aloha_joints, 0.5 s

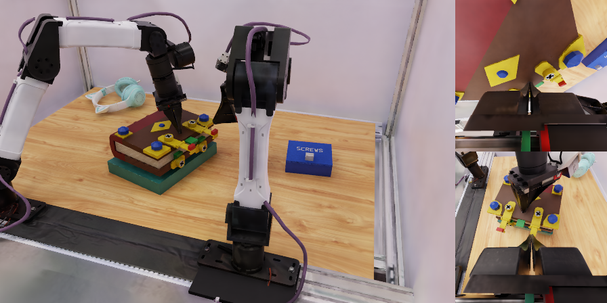R joints 6 93 67 -44 -67 -69, 313 -132 167, 4 93 -37, 100 -4 0, 0. L joints -42 122 112 -69 4 -71, 298 -30 127, 9 -18 -98, 46 -86 21, 0. Camera -556 -440 623, 81 26 -52, 30 -95 0
[-0.738, 2.123, 1.959, -1.206, 0.065, -1.235, 0.00, 0.104, 1.628, 1.174, -0.765, -1.172, -1.201, 0.00]

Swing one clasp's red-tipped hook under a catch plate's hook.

[-0.736, 2.163, 1.931, -1.233, 0.033, -1.229, 0.00, 0.096, 1.654, 1.123, -0.706, -1.169, -1.202, 0.00]
